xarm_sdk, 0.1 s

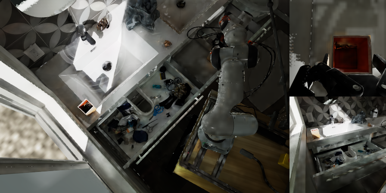R 169 -590 -194, 14 47 -87, 95 -30 0, 84. Camera 266 345 1240, 14 -26 -95, -88 -48 0
arm.set_servo_cartesian([169.3, -589.6, -193.6, -179.9, -29.3, 72.6])
arm.set_gripper_position(844)

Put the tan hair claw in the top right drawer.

arm.set_servo_cartesian([170.5, -583.1, -126.7, -179.5, -29.5, 72.3])
arm.set_gripper_position(850)
